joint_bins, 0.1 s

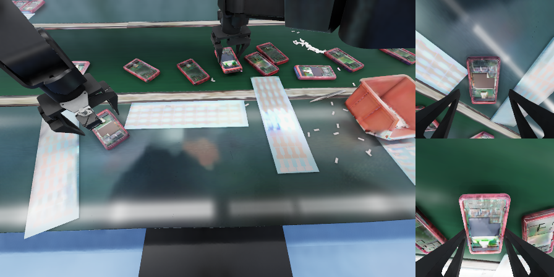R joints -90 2 112 -42 -112 -22 73, 729 -42 23, 2 -1 -100, 26 -97 1, 62. L joints 93 -59 -97 108 32 -84 -31, 446 291 49, -1 -1 -100, -70 72 0, 85. Torso joints 185. Base. Camera 220 27 355, 50 0 -87, 0 -100 0

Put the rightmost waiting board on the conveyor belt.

128 128 128 128 128 128 128 52 128 128 128 128 128 128 128 219 128 128 128 128
